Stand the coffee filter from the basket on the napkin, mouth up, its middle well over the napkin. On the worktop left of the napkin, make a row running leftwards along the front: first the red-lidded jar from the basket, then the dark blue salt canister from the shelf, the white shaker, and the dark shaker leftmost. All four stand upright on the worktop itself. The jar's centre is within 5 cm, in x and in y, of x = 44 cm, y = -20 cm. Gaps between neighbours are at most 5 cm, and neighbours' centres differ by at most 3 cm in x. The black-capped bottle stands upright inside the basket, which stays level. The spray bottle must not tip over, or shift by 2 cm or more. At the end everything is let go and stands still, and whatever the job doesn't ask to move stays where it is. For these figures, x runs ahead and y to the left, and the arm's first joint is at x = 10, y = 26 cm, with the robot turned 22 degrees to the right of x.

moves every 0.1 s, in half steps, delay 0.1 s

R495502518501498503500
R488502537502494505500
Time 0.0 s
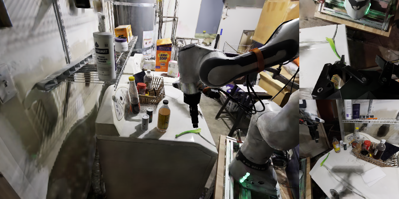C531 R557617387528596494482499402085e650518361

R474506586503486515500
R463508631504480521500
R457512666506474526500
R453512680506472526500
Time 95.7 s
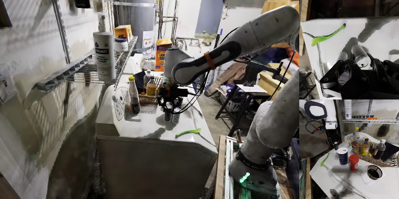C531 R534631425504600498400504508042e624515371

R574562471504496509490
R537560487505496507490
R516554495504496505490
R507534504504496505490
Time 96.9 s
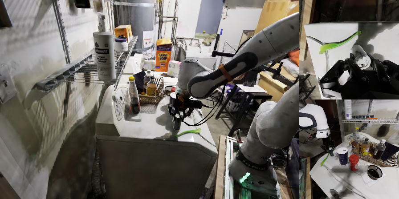C531 R546642420500600500400500507045e633515366

R501502503500500500519
R500502500500500500511
hold
hold
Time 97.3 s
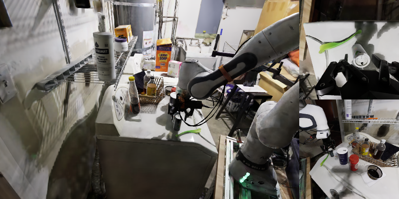C531 R547642421500600500400500507068e633515366

hold
R499482497
R498464499
R499416493
R500370484
R502340460
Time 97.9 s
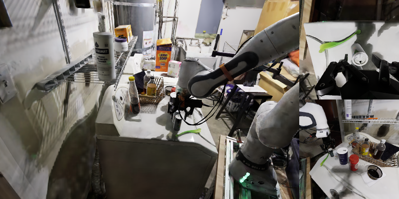C531 R546638420499600500400499506068e635516364

R502330439
R505350430501502498517
R507372430501504498517
R508408445499504497513
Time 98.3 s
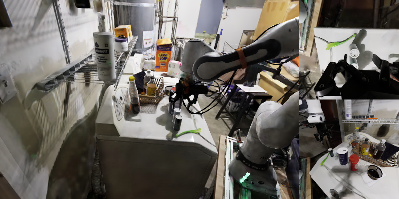C531 R545617414499600501400499504076e646518356

R508436461497506496500
R508462477497506496500
R506478485497506496500
R506484490498506495500
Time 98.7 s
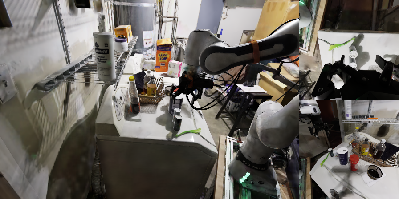C531 R545608409498600501400498504085e651520353

R506486490498506495500
R506486490498506495500
R506486490497506496500
R504486493497506496500
R502490497
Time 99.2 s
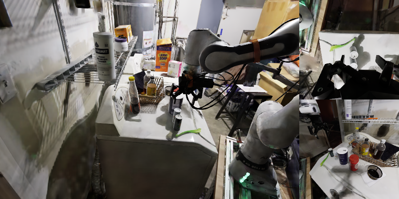C531 R545607408499600501400499505085e651520353

R503494499
hold
R503502504
R501504503
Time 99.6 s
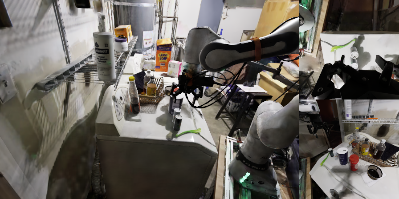C531 R545606407500600500400500507085e651520353

R501502503
hold
hold
hold
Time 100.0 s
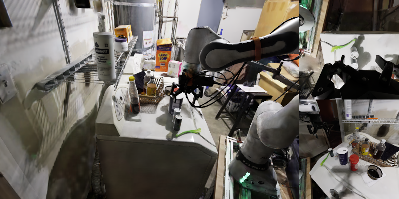C531 R545606408500600500400500507085e652520354

hold
hold
hold
hold
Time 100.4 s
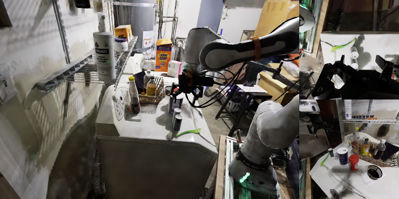C531 R545606408500600500400500507085e651520354

hold
hold
hold
hold
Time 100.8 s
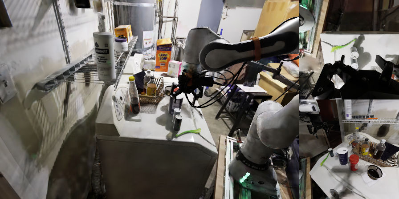C531 R545606408500600500400500507085e651520354

hold
hold
hold
hold
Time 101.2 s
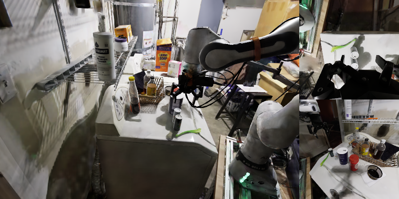C531 R546606408500600500400500507085e651520354

done
